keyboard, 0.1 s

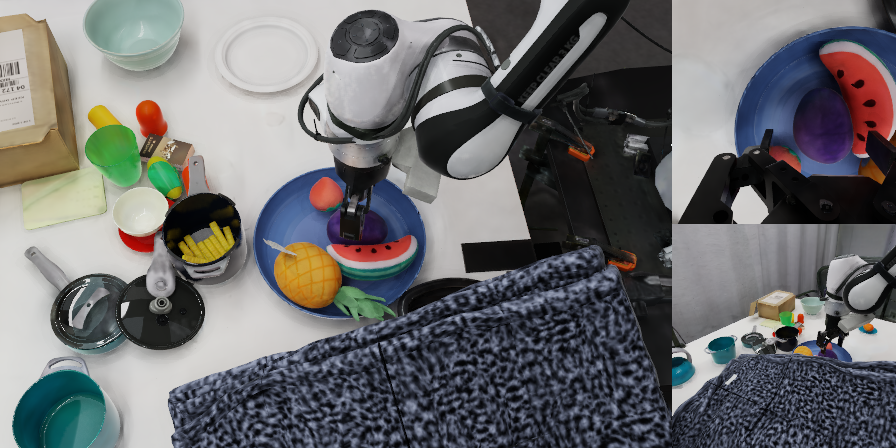R 33 868 528, 2 100 0, -23 1 -97, 88. Camera 943, 0 86 50, 100 1 0

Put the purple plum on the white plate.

> f8
